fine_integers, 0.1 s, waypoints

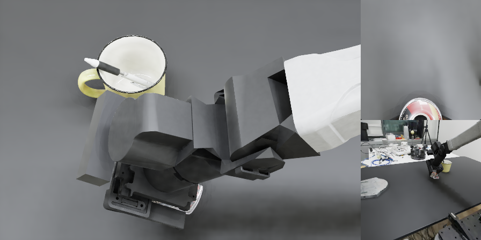R 568 48 18, 55 -4 -83, -7 -100 1, 60. Camera 526 211 557, 3 -45 -89, -100 -7 0
56783,4752,1752,29818,-993,9027,6047

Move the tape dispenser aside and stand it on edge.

53038,4523,5429,29746,-1021,9329,5020
